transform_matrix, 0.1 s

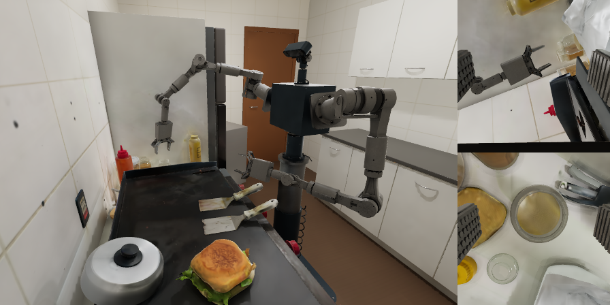R 605 -454 183, 13 -23 -97, -88 -48 -1, 78. L 244 -81 204, 47 -88 -2, 32 19 -93, 79. Camera 660 927 657, -32 -88 -34, -94 34 0
right matrix: 0.461 -0.878 0.131 0.605 -0.848 -0.479 -0.227 -0.454 0.262 -0.006 -0.965 0.183; gripper: 0.078
left matrix: -0.824 0.321 0.466 0.244 -0.427 0.189 -0.884 -0.081 -0.372 -0.928 -0.019 0.204; gripper: 0.079

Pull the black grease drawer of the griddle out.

right matrix: 0.461 -0.878 0.131 0.605 -0.848 -0.479 -0.226 -0.453 0.262 -0.007 -0.965 0.183; gripper: 0.080
left matrix: -0.821 0.022 0.571 0.250 -0.565 0.120 -0.817 -0.048 -0.087 -0.993 -0.086 0.173; gripper: 0.081
